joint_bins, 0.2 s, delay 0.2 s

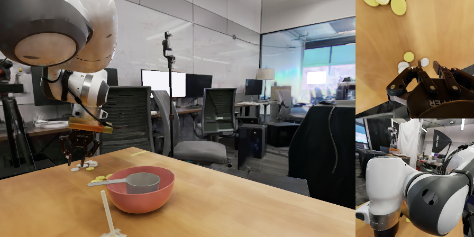R joints -15 75 65 -91 -58 117 -14, 502 420 30, -22 15 -96, -94 22 25, 35. Camera 260 -366 285, 69 71 -14, 72 -69 -2

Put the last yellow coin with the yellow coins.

129 120 124 126 122 128 143 119
